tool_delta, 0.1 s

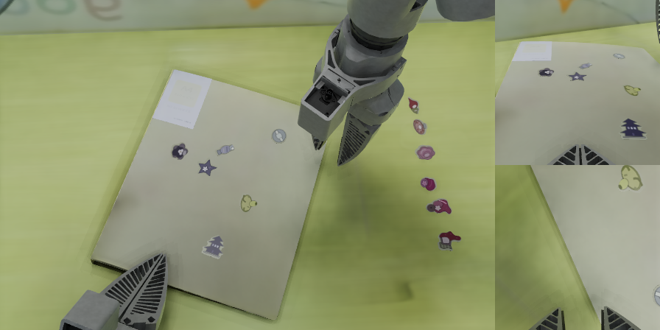R 114 761 479, -7 100 3, -78 -7 63, 28. L -111 790 322, 32 42 85, 94 0 -35, 0. Camera 817, 0 86 51, 100 0 0

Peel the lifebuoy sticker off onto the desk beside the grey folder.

R504525507499501498499 L500500500500500500500
